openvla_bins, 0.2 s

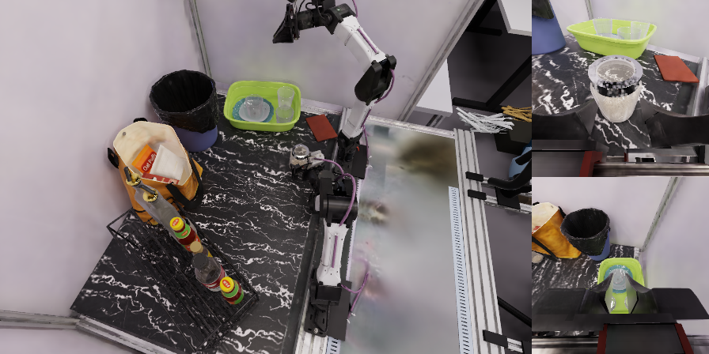R 37 -522 978, -96 5 28, 11 -85 52, 23. L 151 -64 1125, -37 -78 51, 93 -32 18, 85. Camera 972, 0 -52 -86

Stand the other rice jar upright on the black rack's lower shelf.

128 128 128 128 128 128 70 127 125 132 128 128 128 255
